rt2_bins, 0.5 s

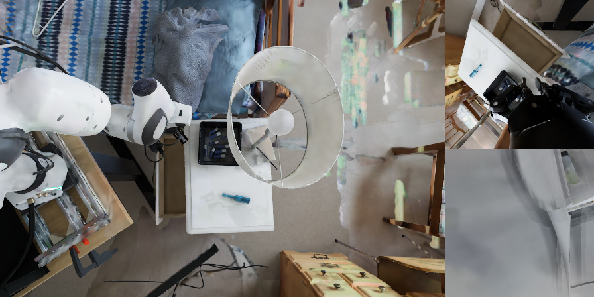R 457 -136 176, -1 -32 -95, -12 94 -31, 30. Camera 501 -345 1230, 6 9 -99, 84 -54 0

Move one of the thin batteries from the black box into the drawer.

0 174 112 145 154 93 72 169
